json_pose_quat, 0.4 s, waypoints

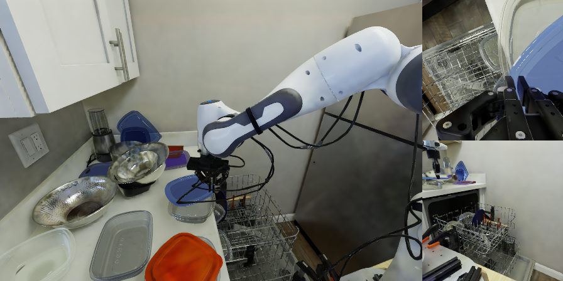R 438 374 86, -2 -4 -100, 46 89 -4, 10. Camera -89 531 551, 87 -25 -42, -27 -96 1
{"arm": {"position": [0.438, 0.374, 0.086], "rotation": [0.005, -0.234, -0.972, 0.020], "gripper": 0.010}}

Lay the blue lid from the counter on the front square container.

{"arm": {"position": [0.392, 0.372, 0.094], "rotation": [0.009, -0.251, -0.968, 0.028], "gripper": 0.000}}
